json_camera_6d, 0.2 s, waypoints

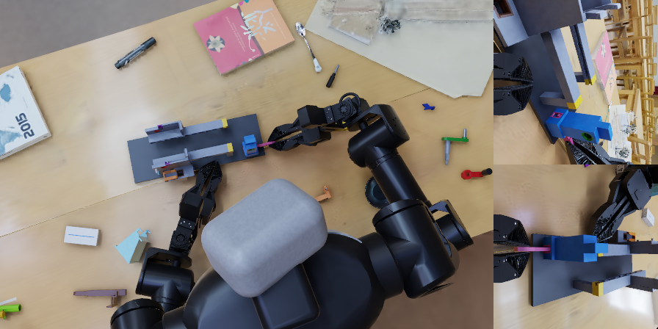R 67 -57 1402, -73 26 63, -21 -96 16, 6. L -84 2 1401, 30 -78 55, 94 33 -5, 2. Camera 1403, 0 -16 -99
{"right": {"position": [0.067, -0.057, 1.402], "rotation": [-0.648, 0.020, -0.761, -0.214, -0.964, 0.157], "gripper": 0.006}, "left": {"position": [-0.084, 0.002, 1.401], "rotation": [0.141, -0.530, -0.836, 0.943, 0.329, -0.050], "gripper": 0.002}}

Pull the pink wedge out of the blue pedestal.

{"right": {"position": [0.068, -0.057, 1.401], "rotation": [-0.646, 0.021, -0.763, -0.215, -0.964, 0.156], "gripper": 0.000}, "left": {"position": [-0.084, 0.008, 1.409], "rotation": [0.145, -0.549, -0.823, 0.943, 0.329, -0.053], "gripper": 0.001}}
